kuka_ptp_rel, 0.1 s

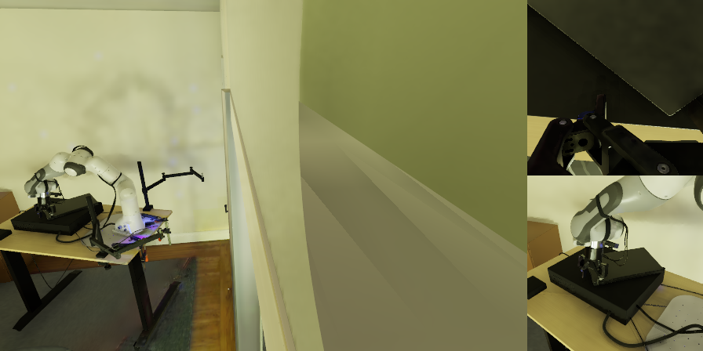R joints 38 -34 144 -108 42 131 -116, 635 85 19, 4 19 -98, -100 -6 -5, 75. Camera -1207 1595 1154, 14 -90 -41, -99 -15 0

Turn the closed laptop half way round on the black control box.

PTP_REL {A1 0.27, A2 0.71, A3 0.25, A4 -0.72, A5 0.11, A6 -0.18, A7 0.04}
GRIP(75.4)
